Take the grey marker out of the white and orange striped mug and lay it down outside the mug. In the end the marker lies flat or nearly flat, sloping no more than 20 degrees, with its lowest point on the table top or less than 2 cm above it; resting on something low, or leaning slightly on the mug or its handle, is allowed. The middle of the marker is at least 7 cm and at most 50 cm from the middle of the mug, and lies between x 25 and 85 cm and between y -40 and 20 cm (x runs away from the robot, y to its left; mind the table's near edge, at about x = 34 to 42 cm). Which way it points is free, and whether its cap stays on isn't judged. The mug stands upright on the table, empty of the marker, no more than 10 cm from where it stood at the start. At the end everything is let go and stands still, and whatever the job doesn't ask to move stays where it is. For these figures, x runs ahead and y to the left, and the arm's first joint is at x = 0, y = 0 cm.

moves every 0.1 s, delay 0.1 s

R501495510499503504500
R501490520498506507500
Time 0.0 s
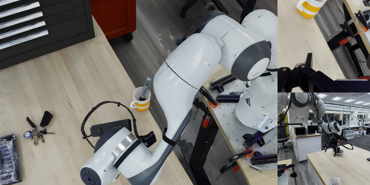C554 R501765397540560570588453490088e556657404

R502484533496510512500
R505478542494513515500
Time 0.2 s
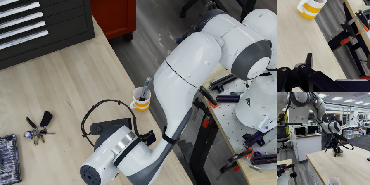C554 R500765401539561568589457488088e557655406

R508478537494512513500
R512478538494513513500
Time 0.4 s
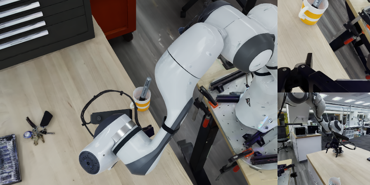C554 R499762407539566565591462483088e560651410

R514481538494514514500
R513486531495512513500
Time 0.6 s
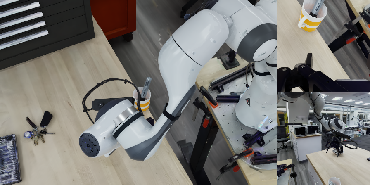C554 R499759413538569561592468479088e563646414

R514487535494512514500
R513488538494513515500
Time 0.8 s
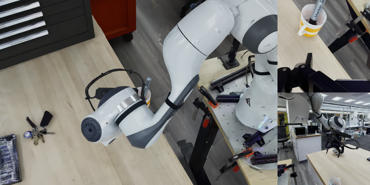C554 R500758418537572558593473475088e567642417

R513490531494512512500
R513491535494513513500
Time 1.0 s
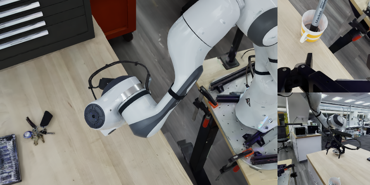C554 R500757422536575556593477472088e570640420

R512492535493513514500
R511494528494512513500
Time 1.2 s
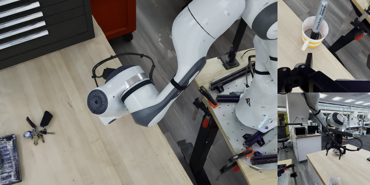C554 R500756429534579551592483466088e574636423

R512495526494511512500
R512497522495511512500
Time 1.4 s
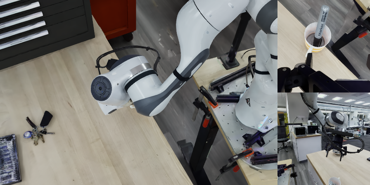C554 R501756434532582548591487462088e577634426

R511498519495510511500
R510498517496509510500
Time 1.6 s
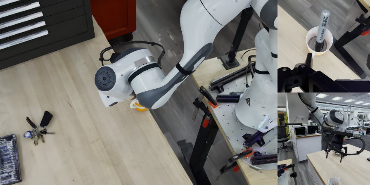C554 R502756437529584545590491458088e580632427

R508498511496507507500
R507498509497506507500
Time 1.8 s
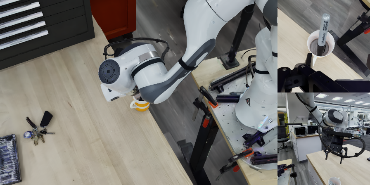C554 R503756440528586543589494455088e582631429

R506499507497506506500
R506499507497506506500
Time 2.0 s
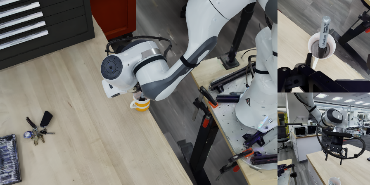C554 R503756441527587542589495454088e584631429

R506499508497506506500
R505499509497506506500
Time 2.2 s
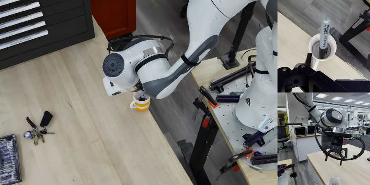C554 R503757442526587541588497452088e584631430

R505499508497506506500
R505498505497505505500
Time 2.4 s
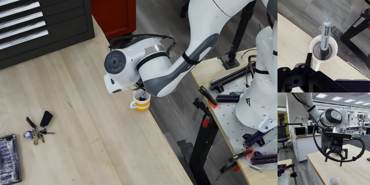C554 R503757444525588540587498450088e585630430

R505497503497503504500
R504497500498502503500
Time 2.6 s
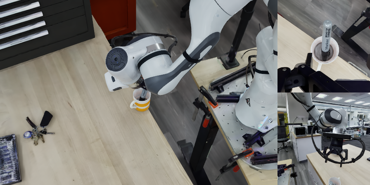C554 R503757445524589539586499450088e586630431

R504497499498502502500
R503497499498502502500
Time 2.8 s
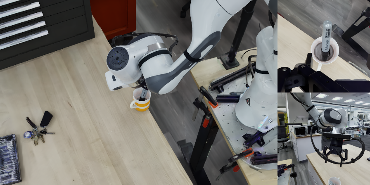C554 R504757445524589539586499450088e586630431

R503497499498502502500
R503497500499502502500
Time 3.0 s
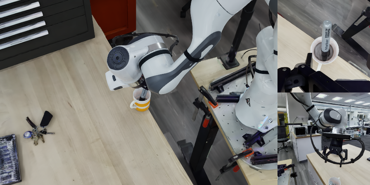C554 R504757445523589539586500449088e587630431

R503497500
R502498500
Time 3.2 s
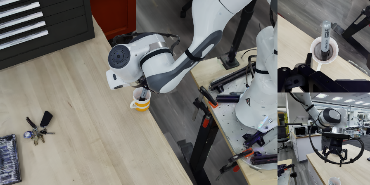C554 R504756445523590538586500448088e588629431

hold
hold
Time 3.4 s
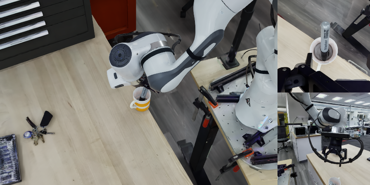C554 R505756445522590538585501448088e589629432

hold
R499501499
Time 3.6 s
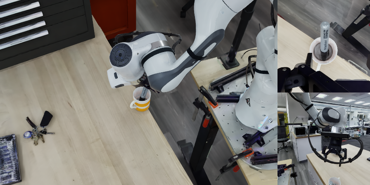C554 R505756445522590538585501448088e589629432

R499501499
R499501499
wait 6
R499509513
R499517526500501499500
R499520530
R501525533500501499500
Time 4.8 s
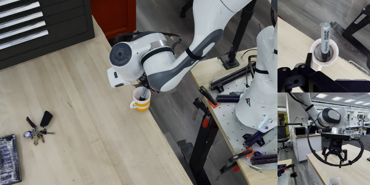C554 R505759448523590536584500445088e587629432

R501526531
R502525528
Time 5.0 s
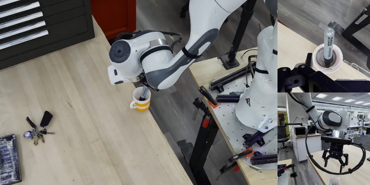C554 R505763452524590535582500443088e585630433

R502521524501496499500
R501515519502496499500
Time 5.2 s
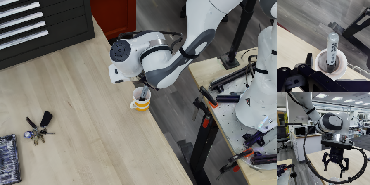C554 R506767455525590535582499443088e583631434

R501512515502496500500
R500510513502495500500
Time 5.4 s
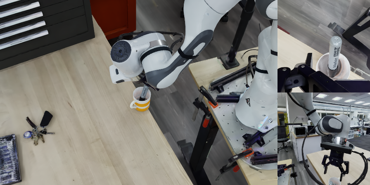C554 R506769457525590535582499443088e581632434

R501509512501496500500
R501509512501496500500
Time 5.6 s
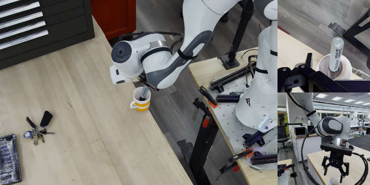C554 R506770457525590535582499443088e581632434

R501509513502496500500
R501508513502496500500
